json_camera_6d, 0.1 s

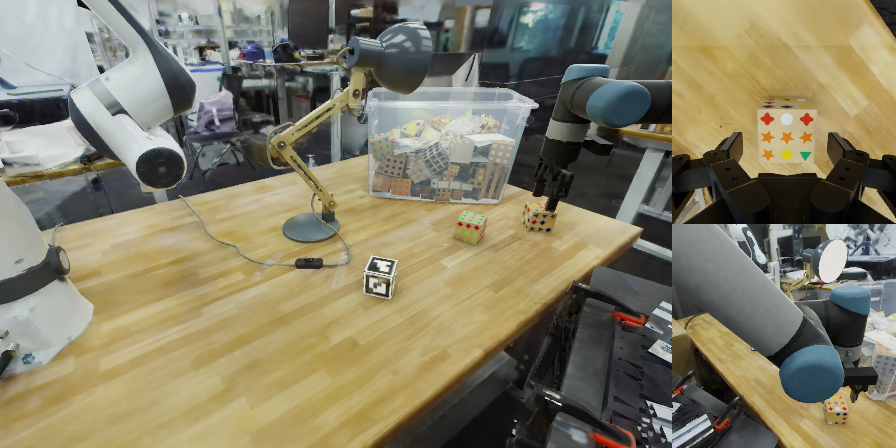R 518 -60 812, 1 87 49, -17 49 -86, 76. Camera 431, -2 -87 -49
{"arm": {"position": [0.518, -0.060, 0.812], "rotation": [0.986, 0.074, -0.150, -0.167, 0.486, -0.858], "gripper": 0.076}}

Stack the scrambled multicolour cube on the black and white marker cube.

{"arm": {"position": [0.518, -0.036, 0.825], "rotation": [0.986, 0.073, -0.150, -0.166, 0.480, -0.861], "gripper": 0.076}}
